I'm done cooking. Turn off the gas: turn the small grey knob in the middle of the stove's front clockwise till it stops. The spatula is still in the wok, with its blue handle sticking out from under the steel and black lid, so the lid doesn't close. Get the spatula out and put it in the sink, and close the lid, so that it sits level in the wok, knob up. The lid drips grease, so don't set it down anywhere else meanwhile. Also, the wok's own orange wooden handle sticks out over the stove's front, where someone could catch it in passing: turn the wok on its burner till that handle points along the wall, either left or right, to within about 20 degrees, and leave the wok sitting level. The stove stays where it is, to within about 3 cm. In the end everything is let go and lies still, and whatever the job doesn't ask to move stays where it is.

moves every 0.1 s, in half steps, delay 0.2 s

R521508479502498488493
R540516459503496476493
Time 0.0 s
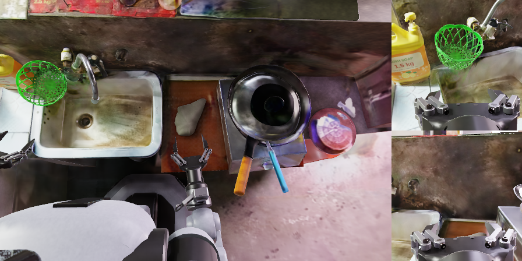C578 R503703288486527595599499515090e526648133 L368699284520557579597502474090e371652135

R542524455501496476495e539446493
R542522455501496476492e543448496
R545524450502494472493
R540524457499496476495
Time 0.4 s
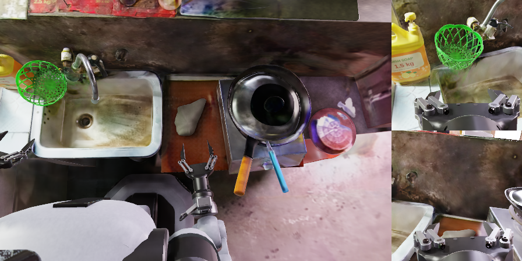C578 R510705281488526596597485517083e529641131 L368699284520557579597502474090e371652135

R542524457499496476492
R547520452504496472493e511462495
R544522458501498476495e512468498
R540522457501496476492
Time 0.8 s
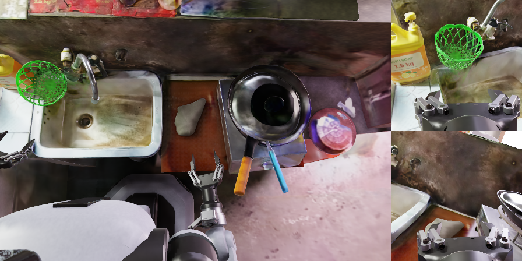C578 R518708273489526596592466520074e532633130 L368699284520557579597502474090e371652135

R547520452504494472493
R544524456501498476495
R548522458499498476492e508480499
R552520457502496472493e516478502
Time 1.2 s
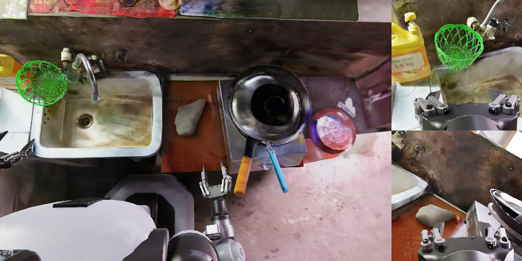C578 R526712264490525596584450522066e532627129 L368699284520557579597502474090e371652135

R541520463501496478495
R547520466501496476493
R557518465502496470494e518490504
R550516475499498478500e529488510
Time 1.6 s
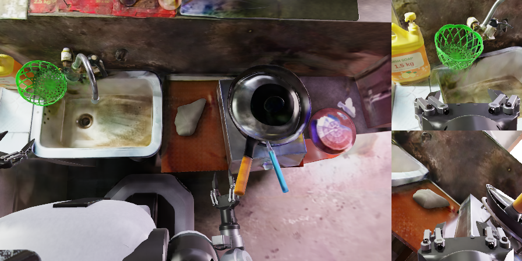C578 R535715257492525597573435523058e533625129 L368699284520557579597502474090e371652135

R545518478499494478494
R561516480500494468495
R553514485499498476500e525498509
R554510491501498478494e534496515
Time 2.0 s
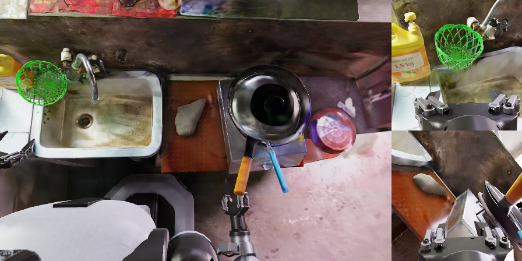C578 R545718252493525597558422524051e536624130 L368699284520557579597502474090e371652135

R558516490500492472495
R550514491499496478500
R553510499499498476495
R564510503500494470500e536504519
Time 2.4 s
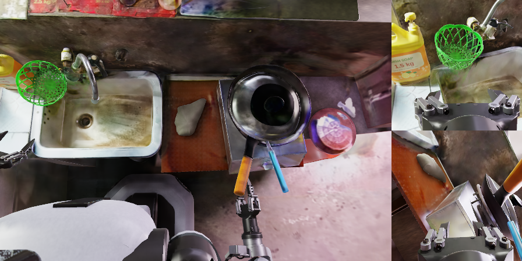C578 R556720249495526596543413525045e541624132 L368699284520557579597502474090e371652135

R556506504501496478500e540498520
R550510503499496478500
R552512501499496476500
R554508503499496478500
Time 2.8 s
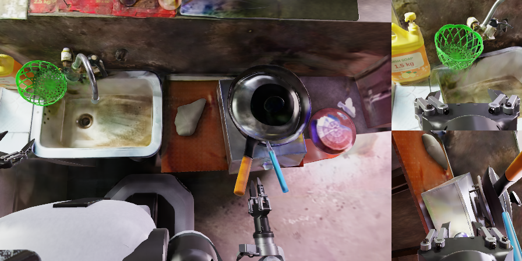C578 R567722250497526596526407526041e545625135 L368699284520557579597502474090e371652135

R532504502500498488500
R526502502500498488493
R526504502500498486493
R530504504500498488495
